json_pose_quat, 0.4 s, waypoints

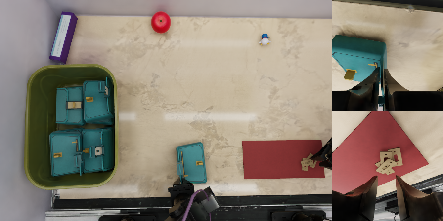R 219 -382 54, -2 1 -100, -64 -77 1, 32. L 154 119 69, 9 -7 -99, -8 99 -8, 3. Camera 307 199 870, 12 -4 -99, -1 -100 4
{"right": {"position": [0.219, -0.382, 0.054], "rotation": [0.000, 0.940, -0.342, -0.012], "gripper": 0.032}, "left": {"position": [0.154, 0.119, 0.069], "rotation": [0.043, -0.041, 0.997, -0.039], "gripper": 0.003}}

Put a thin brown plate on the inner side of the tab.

{"left": {"position": [0.151, 0.116, 0.064], "rotation": [0.034, -0.036, 0.998, -0.043], "gripper": 0.000}}
